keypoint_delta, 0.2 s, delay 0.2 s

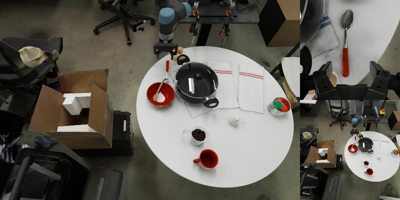R 96 995 819, 4 99 -12, -99 5 9, 66. Camera 1106, 0 88 47, 100 0 0

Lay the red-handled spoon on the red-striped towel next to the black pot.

R500505507497499500505499498
